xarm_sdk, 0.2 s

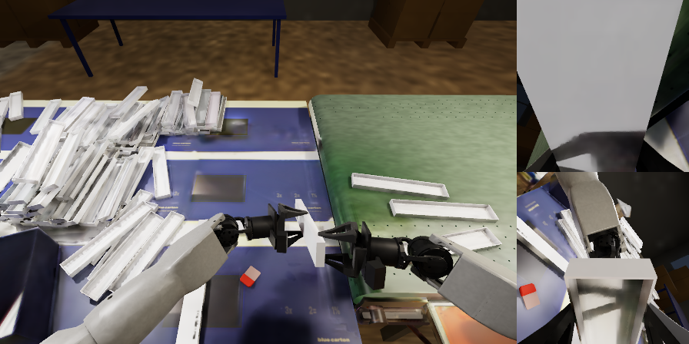R 422 -81 268, 15 98 -11, 57 0 82, 54. L 530 -62 190, 17 -98 -11, -57 0 -82, 55. Base. Camera 156 59 786, 69 0 -73, 0 -100 0
right.set_servo_cartesian([421.8, -81.5, 267.6, 97.7, -34.0, 166.8])
right.set_gripper_position(513)
left.set_servo_cartesian([529.7, -61.9, 190.4, -97.9, -33.7, -165.5])
left.set_gripper_position(518)
base.move(0.0, 0.0, 0.0)

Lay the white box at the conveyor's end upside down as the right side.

right.set_gripper_position(488)
left.set_servo_cartesian([529.7, -61.9, 190.4, -97.9, -33.8, -165.6])
left.set_gripper_position(462)
